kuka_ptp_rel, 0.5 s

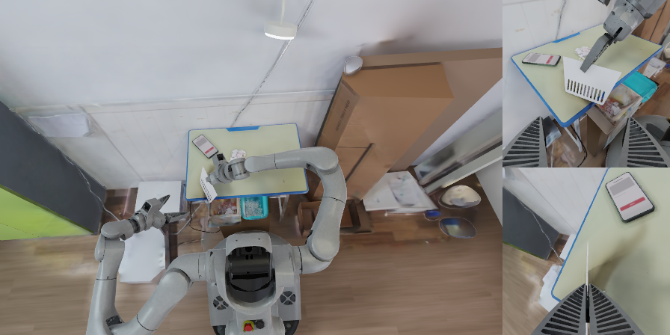R joints 50 -25 -109 -111 154 -8 -41, 466 194 96, 27 51 -82, 38 -84 -39, 1. L joints 116 41 -76 -144 -46 45 -55, 319 324 150, 55 -50 -67, -67 -74 0, 119. Camera -139 -15 1327, 47 -1 -88, -6 -100 -2

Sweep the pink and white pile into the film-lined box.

R: PTP_REL {A1 2.16, A2 -6.57, A3 -1.09, A4 -1.10, A5 -2.15, A6 -6.29, A7 -0.17}
R: GRIP(0.0)
